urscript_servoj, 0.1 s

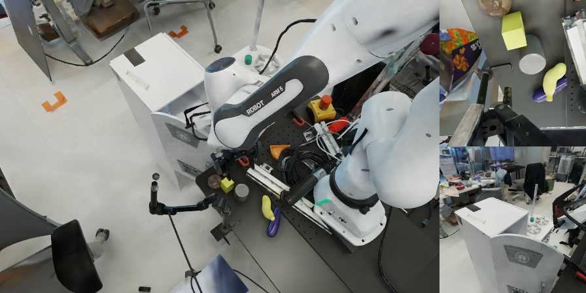R joints 50 -8 -14 -159 19 133 -150, 213 221 495, -37 5 -93, -15 -99 1, 75. Camera -15 457 1281, 37 -27 -89, -58 -82 0
servoj([0.8746, -0.1467, -0.2432, -2.7800, 0.3329, 2.3216, -2.6098])
rq_move(40)

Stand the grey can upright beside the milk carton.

servoj([0.8770, -0.1339, -0.2448, -2.7759, 0.3439, 2.3287, -2.6213])
